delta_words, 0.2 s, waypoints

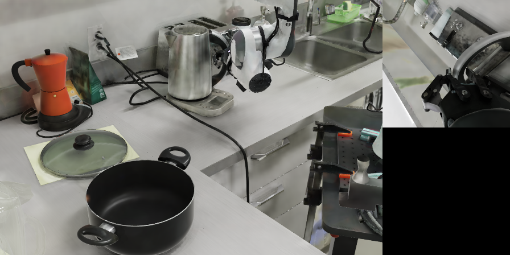R 107 559 1554, -25 1 97, -74 64 -20, 49. Camera 751, 0 50 87, 100 0 0

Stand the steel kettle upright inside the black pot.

R right 0 tipaway 0 close 41
